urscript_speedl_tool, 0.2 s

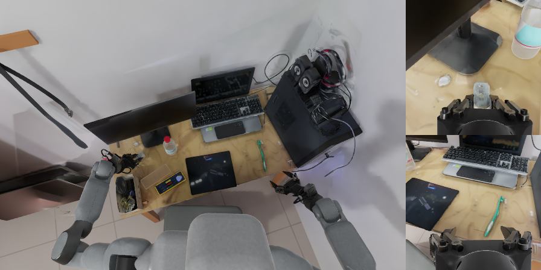R 368 1233 276, -40 70 59, 83 0 56, 85. L -353 1377 425, 39 77 51, 80 -1 -60, 28. Camera 1406, 0 93 37, 100 0 0

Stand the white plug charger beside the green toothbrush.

speedl(in_tool([0.000, 0.000, 0.000, 0.00, 0.00, 0.00]), a=5) # right
rq_move(10) # right
speedl(in_tool([0.061, -0.009, -0.112, 0.00, 0.00, 0.00]), a=5) # left
rq_move(255) # left
